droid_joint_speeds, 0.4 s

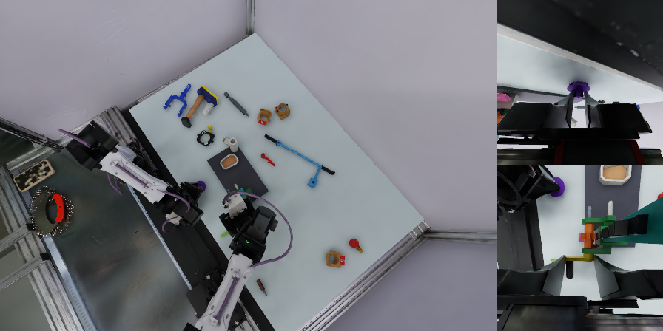R joints 26 80 45 -31 -39 -51, 211 -105 81, 0 69 -72, 100 -5 -4, 60. L joints -74 101 54 -47 -14 78, 145 78 24, 23 12 -97, -47 88 0, 20. Camera 217 -169 955, 15 21 -97, 81 -59 0

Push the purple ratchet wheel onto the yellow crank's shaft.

[0.00, 0.00, 0.00, 0.00, 0.00, 0.01, 0.44, 0.16, -0.58, 0.14, -0.44, 0.18, 0.06, 0.93]
